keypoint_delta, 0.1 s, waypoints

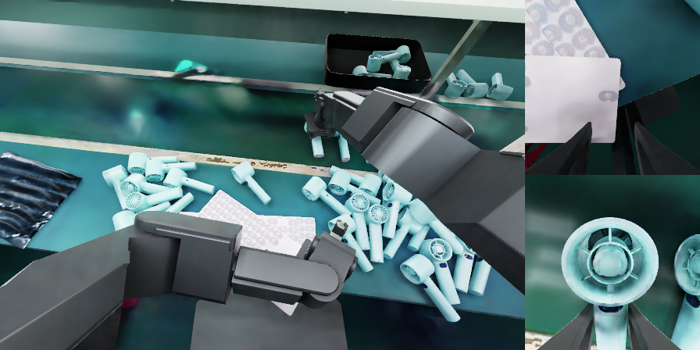R 179 605 501, -4 98 20, 100 2 6, 30. L 118 579 73, 1 100 -4, 83 -3 -55, 43. Base. Camera 651, 0 87 50, 100 0 0

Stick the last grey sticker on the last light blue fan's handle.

R502502499531501503470499499 L500505499494502508503500504 B500500500
